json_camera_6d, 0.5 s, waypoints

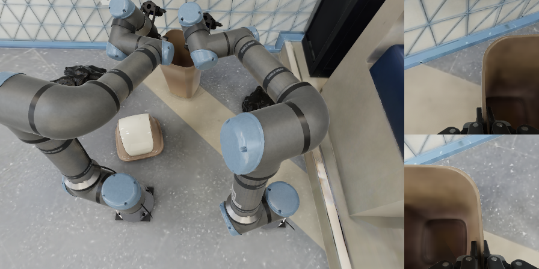R -2 -328 1035, 11 11 99, 91 38 -15, 9. L -179 -397 1070, 26 3 97, 91 32 -25, 7. Camera 1030, 2 -46 -89
{"right": {"position": [-0.002, -0.328, 1.035], "rotation": [0.395, -0.917, 0.058, 0.912, 0.383, -0.148], "gripper": 0.009}, "left": {"position": [-0.179, -0.397, 1.070], "rotation": [0.319, -0.946, -0.057, 0.912, 0.323, -0.254], "gripper": 0.007}}

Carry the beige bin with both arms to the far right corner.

{"right": {"position": [0.031, -0.387, 0.945], "rotation": [0.379, -0.923, 0.061, 0.919, 0.368, -0.140], "gripper": 0.000}, "left": {"position": [-0.147, -0.452, 0.977], "rotation": [0.303, -0.951, -0.063, 0.919, 0.309, -0.245], "gripper": 0.000}}
